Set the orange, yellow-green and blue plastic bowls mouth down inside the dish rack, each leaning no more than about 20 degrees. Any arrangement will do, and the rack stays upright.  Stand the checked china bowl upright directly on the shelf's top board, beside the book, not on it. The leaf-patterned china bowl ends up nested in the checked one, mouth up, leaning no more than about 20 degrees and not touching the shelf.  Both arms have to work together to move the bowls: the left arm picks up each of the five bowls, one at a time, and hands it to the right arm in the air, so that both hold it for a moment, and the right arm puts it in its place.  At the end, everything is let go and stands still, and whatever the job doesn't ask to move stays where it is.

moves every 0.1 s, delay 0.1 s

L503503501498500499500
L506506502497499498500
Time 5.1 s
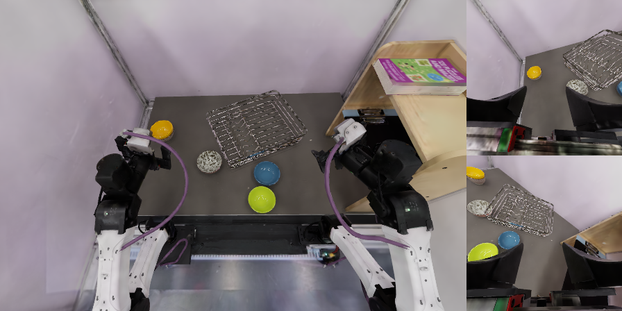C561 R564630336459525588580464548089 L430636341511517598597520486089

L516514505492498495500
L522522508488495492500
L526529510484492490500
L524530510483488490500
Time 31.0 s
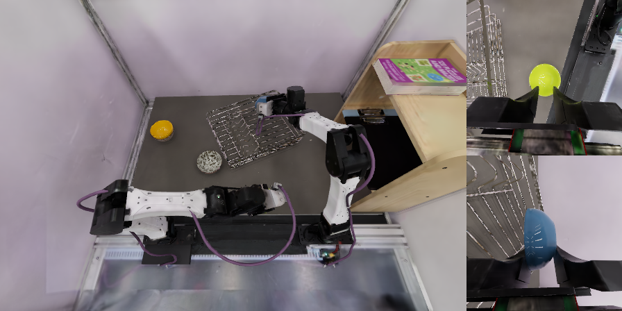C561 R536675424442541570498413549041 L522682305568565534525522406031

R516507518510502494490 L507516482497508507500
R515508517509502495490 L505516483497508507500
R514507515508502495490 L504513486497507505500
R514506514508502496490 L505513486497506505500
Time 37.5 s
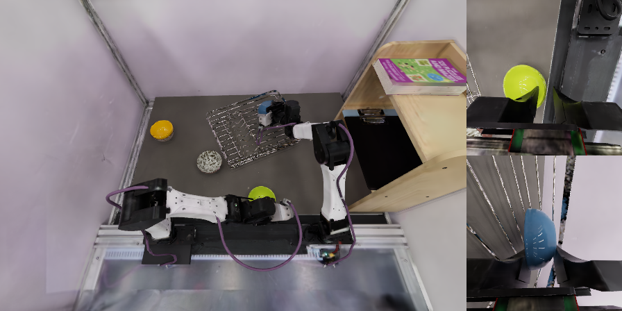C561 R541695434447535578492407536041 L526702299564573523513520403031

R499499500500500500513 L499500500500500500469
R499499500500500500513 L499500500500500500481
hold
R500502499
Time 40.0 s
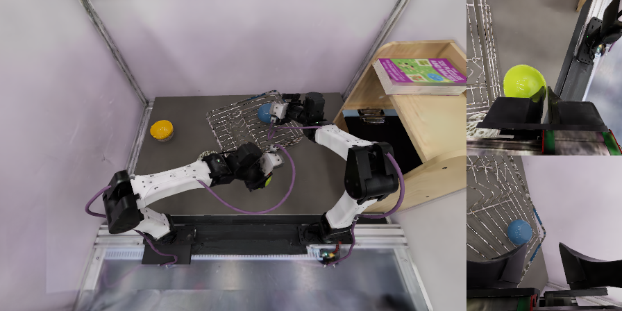C561 R543661406436526572526418552073 L522672321574566511532480407005

R499471460491498530500 L505450521476496481496
R499470460491498530500 L505454522475496482496
R499471460491497530500 L505456523474497483496
R499471460492497530500 L505457523474497483496
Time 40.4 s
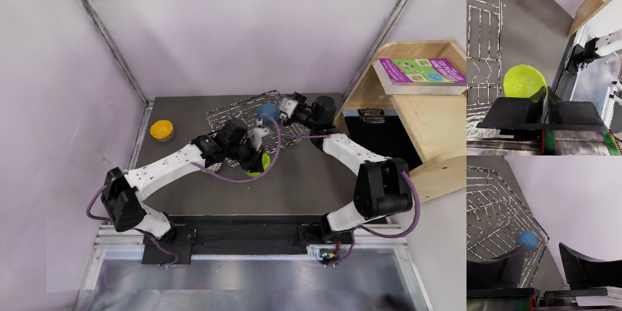C561 R542651395431511571547432556073 L521662332583556506536456418005

R500473460491497529500 L503455524474497482496
R500475460491498529500 L502454523475497482496
R501475460491498529500 L502452524475498482496
R501476460491498529494 L502450526476498481496
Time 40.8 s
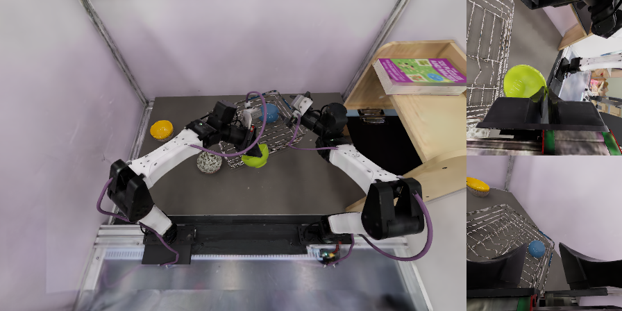C561 R542641384429495570563450560073 L519654343589546502536434434005

R501478462491498529494 L502449527476498481496
R502480464491498529500 L501448527476498481496
R501482465490498529500 L501446527477498482496
R501484467490498529500 L501444526477498482496
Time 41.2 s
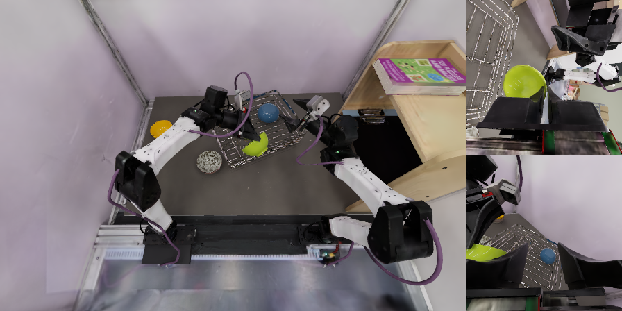C561 R541632373430479568571472564068 L518644354594533501530416455005

R501485469490499529500 L501443525478499482496
R500493479492499521500 L502454515484501486496
R499496482491499521500 L504453514484501487496
R499497484491500522500 L504451515483500487496
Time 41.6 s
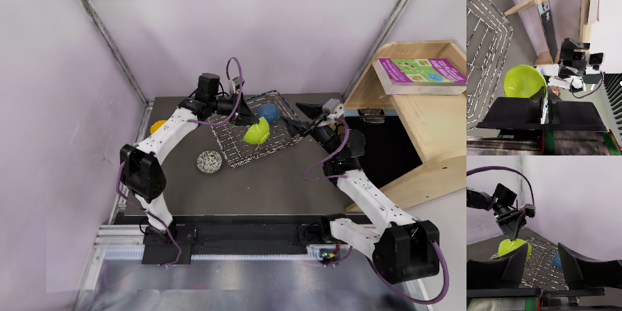C561 R541624364434466568574491567068 L517635363598522502522406473005

R499504487491500518500 L504457512487501489496
R498502487492500518500 L503456513486500489496
R500501490493501517500 L504457511487500489496
R498504490492501517500 L506456511487501489496
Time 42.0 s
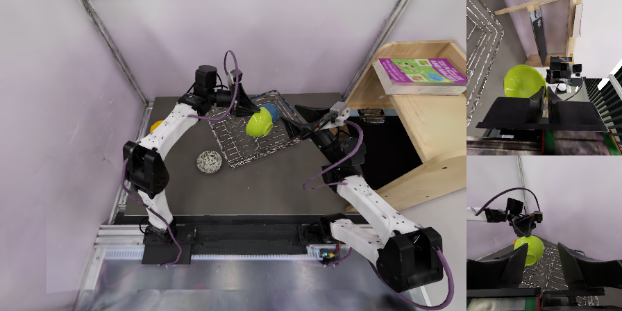C561 R538621359439458568572508569068 L518626368599514502514402489005

R500507494493502513500 L504464507491501492496
R502507496494502511500 L503466506493501493496
R502509499494502509500 L503469504493501494496
R501511498494502508500 L503470505494501493496
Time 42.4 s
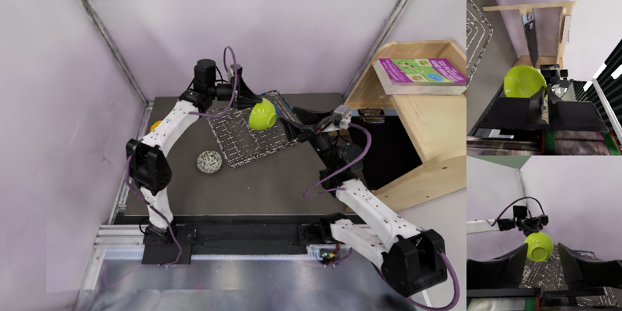C561 R537619357444453569570519569068 L519620371600508503508400499005

R500511498495501507500 L503473504495501494496
R501511498495501507500 L503476503496501495496
R501512499495502505500 L502477502498501495496
R500512499495502505500 L502476502498501495496
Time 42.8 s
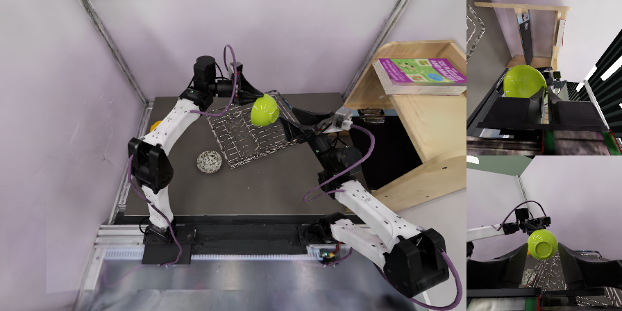C561 R537618355447451569568525569068 L520617373600505503505400506005

R500513499495501504500 L502477502498501495496
R501513500495501504500 L502477503498501496496
R501515501496502502500 L502480501500501496496
R501515501496502501500 L501483500501501497496
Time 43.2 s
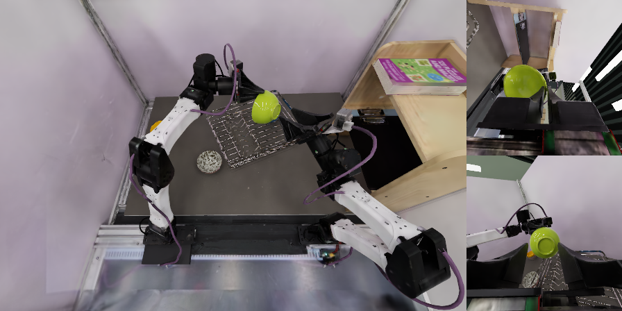C561 R536617355450449570566529569068 L520614374600503503503401510005

R501515501496501500500 L501486499502501497496
R502516502496501499500 L501487499502501498496
R501516502497501499500 L501487499502501498496
R501514502497501499500 L501487499502501498496
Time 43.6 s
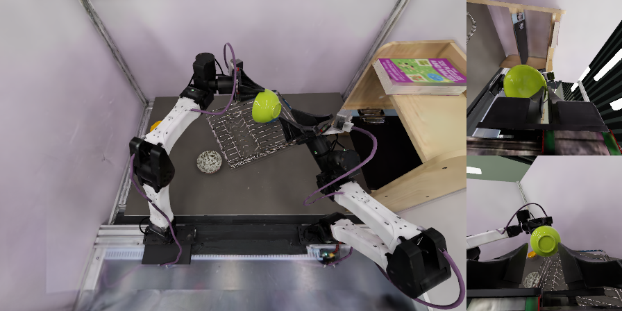C561 R536619354450450570566530569068 L520613374600503503502401510005

R501508502 L500489498
R501503502 L500493498
L501497499
hold
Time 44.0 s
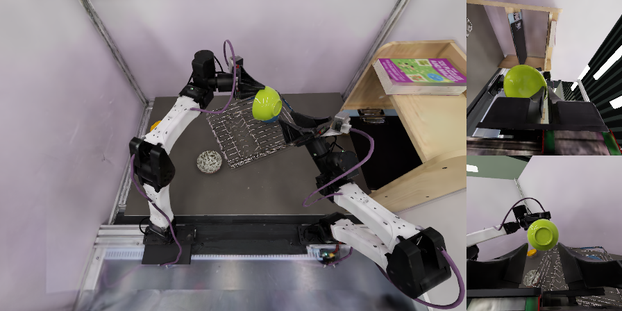C561 R536620355450451571566531568068 L520610374600501503501400509005

hold
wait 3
R497499503
R495497505499500498500
R492494509
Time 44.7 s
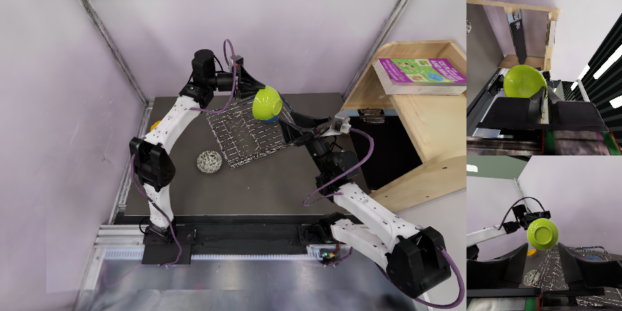C561 R536621355450452572567532568068 L520610374600501503501400509005

R491489511499500498500
R490484512
R492485508
R493486507501500498500
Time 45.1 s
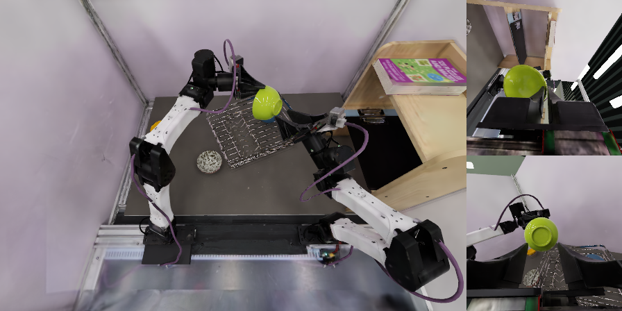C561 R534621358449454573566533567068 L520610374600501503501400509005

R493488506
R492486507
R492487507
R493488506
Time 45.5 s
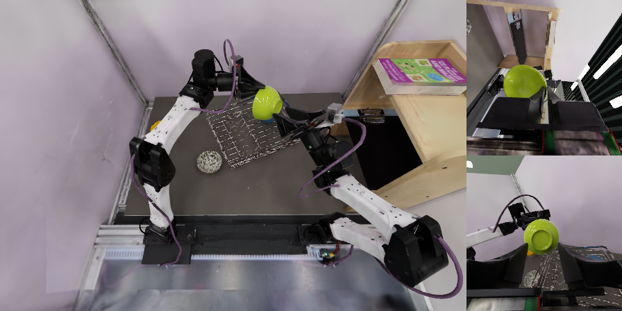C561 R532620360448455573566533567068 L520610374600501503501400509005

R494488506
R495488504
R496487503
R497488502
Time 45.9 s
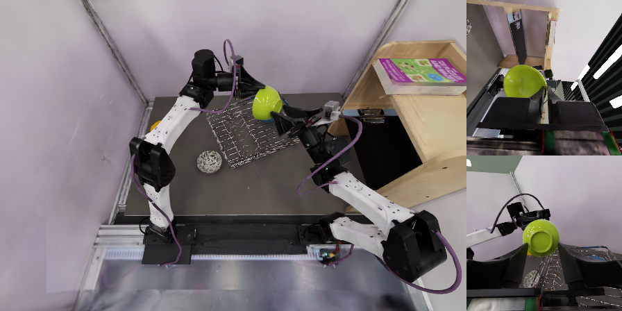C561 R531620362448456573566533567068 L520610374600501503501400509005

R498487501
R498486500
R498486500
R498486500
R498489500
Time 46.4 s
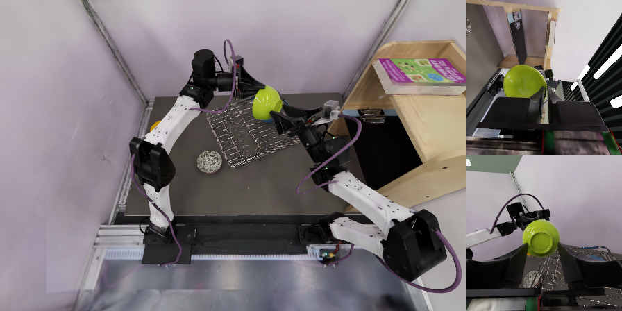C561 R531618362448454572566532568068 L520610374600501503501400509005

R499495500
hold
R500502501
hold
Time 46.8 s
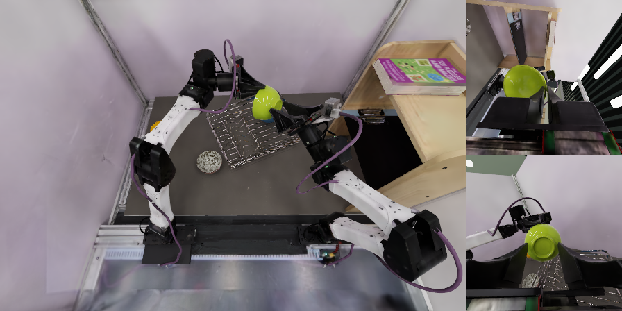C561 R530617362448454572567531567068 L520610374600501503501400509005

hold
hold
hold
R500499500500499500466
R500499500500499500466
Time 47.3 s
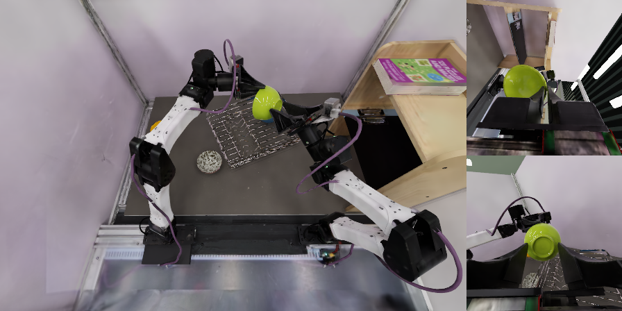C561 R530617362448454572567531567058 L520610374600501503501400509005

R500499500500499500476
R500500499500500500483
R500500499500499500483
R500500499500499500483
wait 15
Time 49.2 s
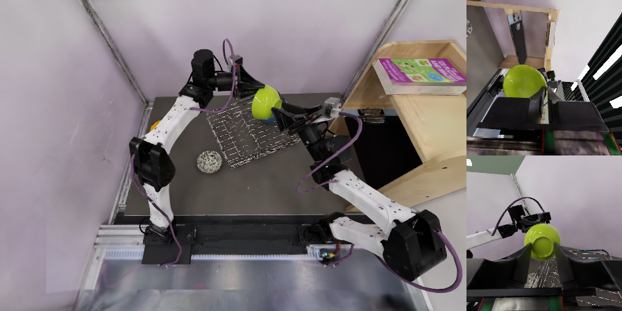C561 R530617362448454572567531567051 L520610374600501503501400508005

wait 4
L500501499500500500527
L500501499500500500527
L500501500500500500523
R504497502500503501490
R506496503501505502490
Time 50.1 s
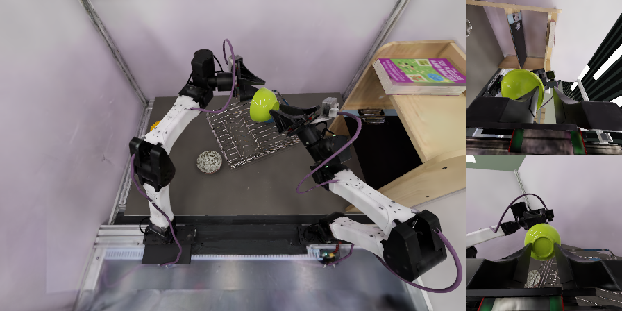C561 R529618361444456571565530570051 L520610374600501503501400509031

R506496503501505502490
R506496503501504502490
R505496502501504501490 L497501503
R504496501501503501490 L493501505
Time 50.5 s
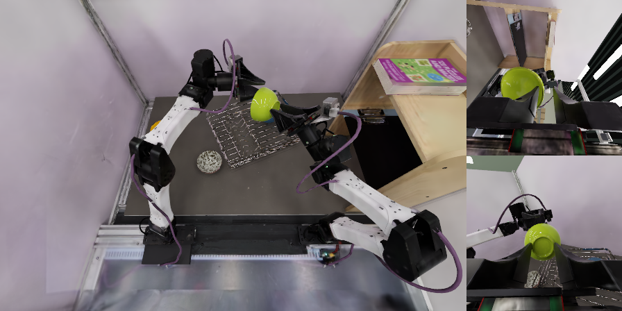C561 R530618362447456572566532568051 L520610374600501503501400509031

R503499502500502499490 L484503513
R501503504499501498490 L476505519500499501500
R501511509496501494490 L467512526502497504500
R501518514493502491490 L462517529503495506500
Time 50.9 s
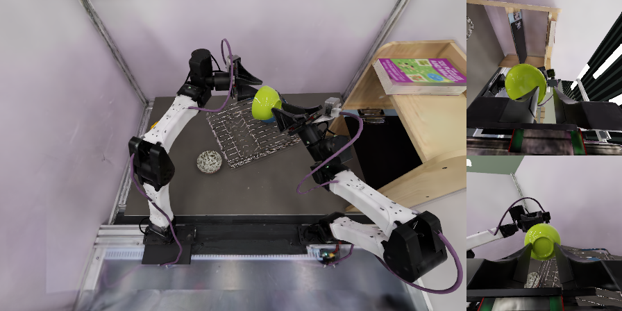C561 R530617362448456573567532567051 L515611378600501503501400509031

R501518515492501490490 L468516522504496506500
R502522518490501488490 L470522515504496509500
R502526520489501486490 L470528512505495512500
R500529520488500486490 L471529511505495512500
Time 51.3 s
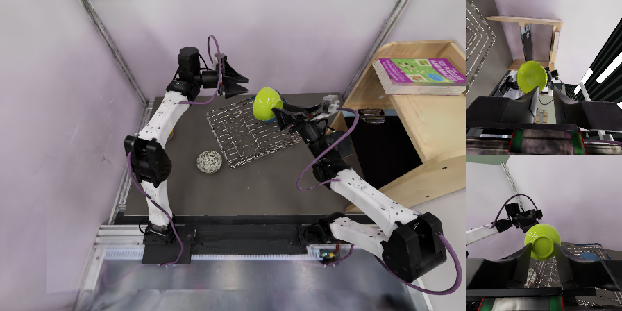C561 R533621366448465578572532562051 L506616383599508509508400505031

R499533521487500485490 L468534511506493515500
R500535521486500485490 L467538510506492517500
R501531518487499486490 L470535509506492516500
R502530517487499486490 L468536508507492518500
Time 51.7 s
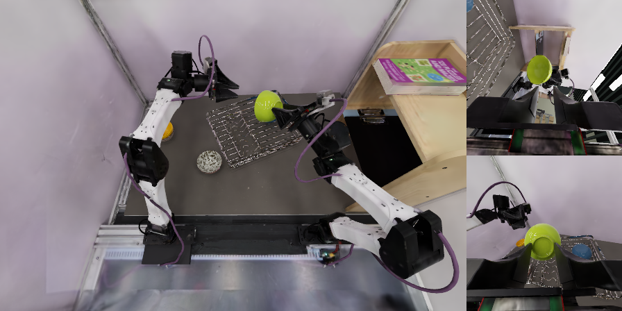C561 R534628371447480583577530556051 L497626386597520516520402502031

R502530517488499486490 L465536507508492520500
R501527514489498488490 L469530505507493518500
R502529514489498487490 L466529504507494519500
R503529514488498487490 L464529503508494521500
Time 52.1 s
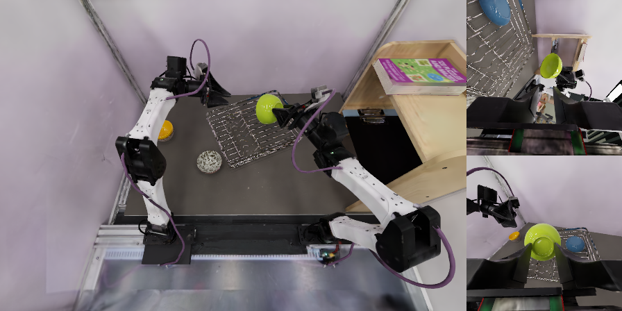C561 R535634375448494585581528552051 L489636388591534523535407499031

R502523512490498489490 L468523502507495519500
R503524513490498489490 L464524503508495520500
R504526512489498489490 L462524503508495521500
R504523511491498490490 L466518502507496519500
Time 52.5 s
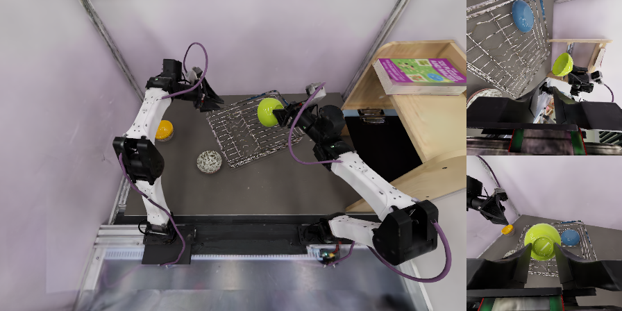C561 R537640379449506586584525548051 L481645390583548529551414497031

R504524511490498490490 L463520502506496520500
R504525511490498489490 L460522501506496522500
R504521511491498491490 L465517501506497519500
R505522512490498490490 L461518502506497521500
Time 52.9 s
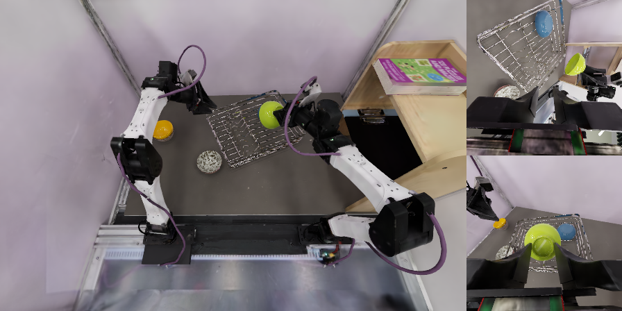C561 R538645382450518585586521546051 L472652392572560535566425495031

R507524512489499490490 L459521502505497523500
R506520510491498491490 L464517500504497520500
R507523510490499491490 L461519501504497521500
R508526510489499490490 L457521502504497522500
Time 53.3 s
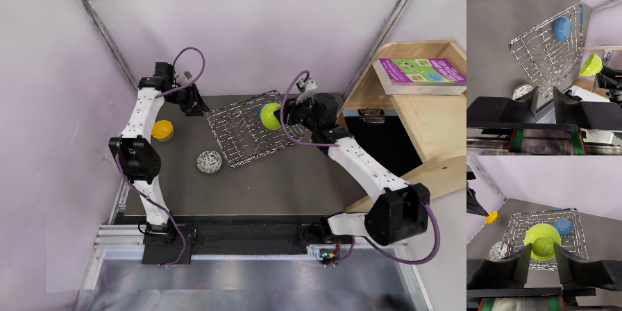C561 R540649385452528583588518544051 L464658394560570540578437494031

R507521510491499491490 L462518500503497520500
R509523510490499491490 L459519501503497521500
R511525510490500490490 L456519502503497523500
R509521509491500491490 L462514501503498520500
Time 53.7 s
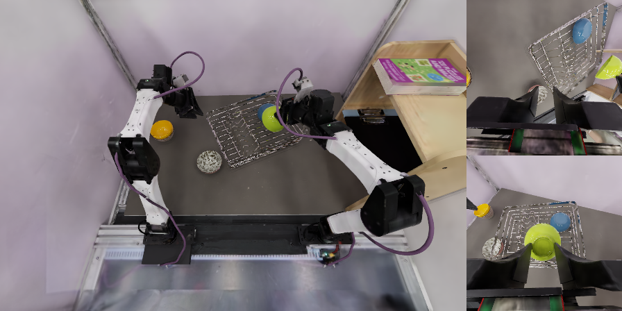C561 R541654388455538581589515543051 L455665395545578542588452495031

R509523510490500491490 L458515504503498522500
R510525509489500490490 L455517506503497523500
R509521508491499492490 L460514505503498520500
R511523509490500491490 L456518506502497522500
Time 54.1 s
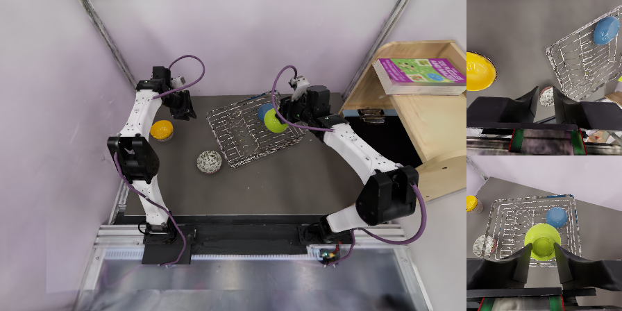C561 R543659391460548578591511541051 L445670397530584545595469495031

R512525508489500490490 L453519508503497524500
R510521507490500492490 L460516508503498520500
R511523506490499492490 L459518508502498521500
R512523504490499492490 L460515509502497520500
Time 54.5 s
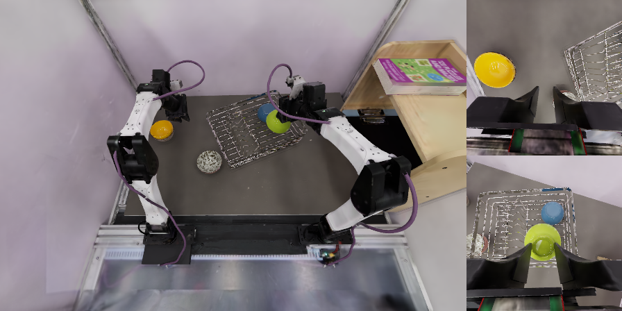C561 R545663393464556575592507539051 L436675398515587547599486496031

R511522505490499492490 L460516509502497520500
R509518504492499494490 L467514507501498516500
R508517502492499494490 L470514506500498514500
R507516501493499495490 L473513506500498513500
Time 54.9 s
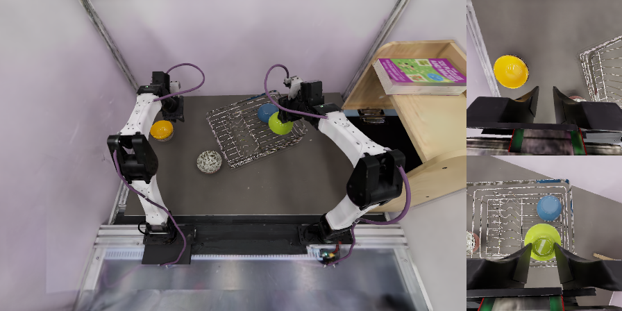C561 R547667395468562571592504538051 L429677401502587550600499497031

R507515502493500495490 L474514505499498512500
R507515502494500496490 L475514503499498511500
R506514501494499497490 L477513503499498510500
R505512501494499497490 L479511501499498509500
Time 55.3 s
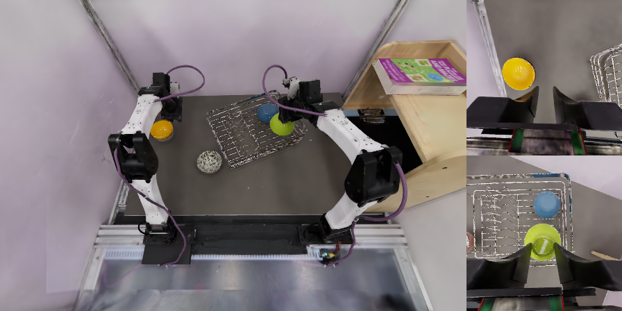C561 R548669395471566570593501538051 L425679402495586550600507497031

R505511502495499497490 L480509502499498509500
R505511502495499497490 L480510502499498509500
R506513501495499497490 L480510502498497508500
R505512500495499498490 L483510501498498507500
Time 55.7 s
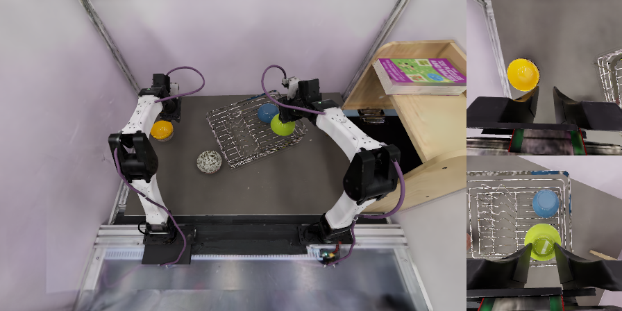C561 R549669396472567568593500538051 L423680403491585551599512498031

R504510500495499499490 L485509500498498506500
R504509500496499499490 L487506499498498505500
R503508501496499500490 L488505499499498504500
R503508501497499500490 L489506498498498503500
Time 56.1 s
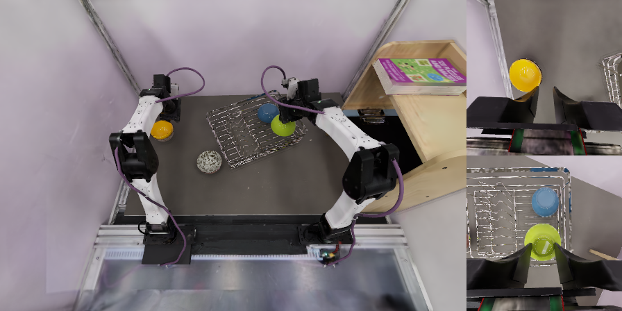C561 R549670396473569568593500537051 L422681403489585551599514498031

R502508500497499500490 L489506498498498503500
R501505499 L490505498498498503500
R498502498 L493504499
R497500499 L497503499
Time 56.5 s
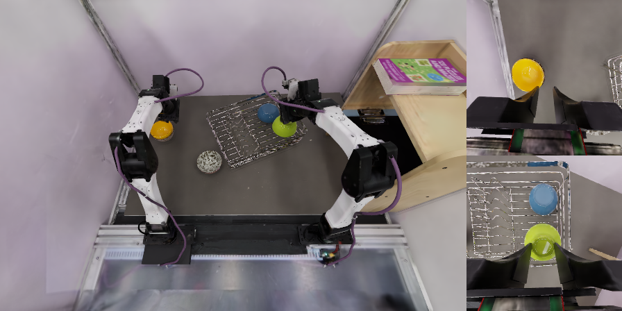C561 R551672396474571566593499537051 L419682403486585550599517500031

R497499500
R498499500
R498499500
hold
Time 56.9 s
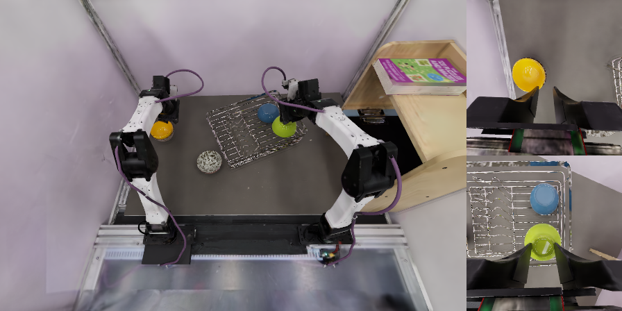C561 R550672396473571566593500538051 L419683403485586549599517500031

hold
hold
hold
hold
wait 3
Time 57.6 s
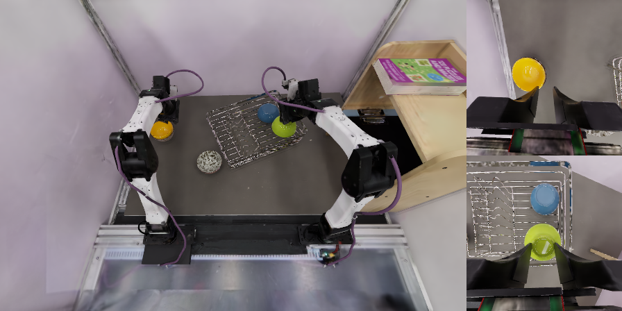C561 R550672396473571565592500538051 L419683402485586549599517500031

L501498501
L501498501
L501498501
L501498501
L501498501
R500503501 L500501502
R500506502499500499490 L499505503500501501500
R500515504499500498490 L496513505499501503500
R500523506498500497490 L494522507497501504500
R500531507498500497490 L492530508497500505500
R501535506498500496490 L490532508497500506500
R502530503499500496490 L491522508499500505500
